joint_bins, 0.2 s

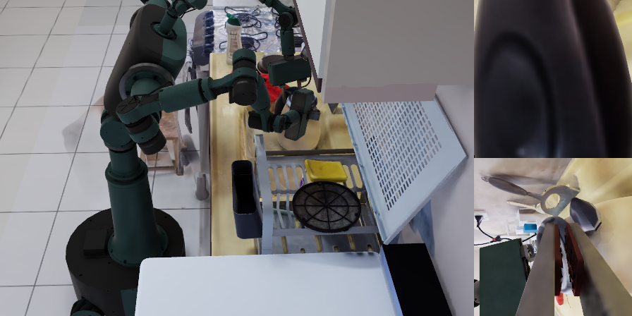R joints 51 80 107 98 112 44 -85, 704 -96 139, 48 79 -38, -19 -33 -93, 3. L joints -67 93 53 -72 20 -50 32, 666 51 84, 10 -25 -96, 93 38 0, 52. Base. Head 20 49. Camera 368 -1680 1270, 4 76 -64, 100 -6 0

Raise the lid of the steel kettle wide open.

123 134 130 123 134 128 126 0 128 128 128 128 128 128 128 34 128 128 128 128 128
